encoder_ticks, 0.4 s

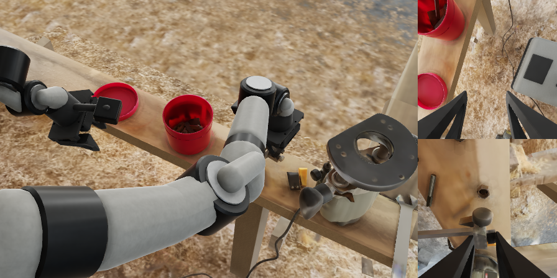R joints -50 17 -46 -50 -35 27 -74, 571 -245 64, -2 -13 -99, 99 -17 0, 25. L joints -50 58 -66 -134 39 60 -9, 359 69 164, 25 -30 -92, -94 -32 -15, 48. Camera -14 -384 921, 51 27 -82, 47 -88 0
1482,2244,1527,1484,1653,2354,1201,25,1482,2711,1299,520,2491,2729,1947,48

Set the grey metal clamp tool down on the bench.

1458,2268,1506,1437,1691,2417,1180,0,1497,2676,1299,548,2556,2700,2041,39
